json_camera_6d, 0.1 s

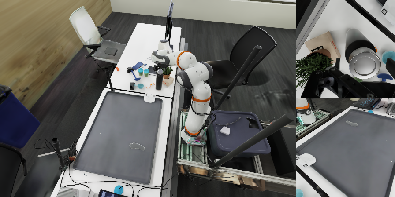R 122 -263 1459, 0 60 80, -91 33 -25, 88. Camera 1258, 1 -60 -80
{"arm": {"position": [0.122, -0.263, 1.459], "rotation": [0.418, 0.728, -0.543, -0.908, 0.332, -0.253], "gripper": 0.088}}

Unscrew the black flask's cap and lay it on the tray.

{"arm": {"position": [0.123, -0.263, 1.459], "rotation": [0.418, 0.728, -0.544, -0.908, 0.332, -0.255], "gripper": 0.084}}
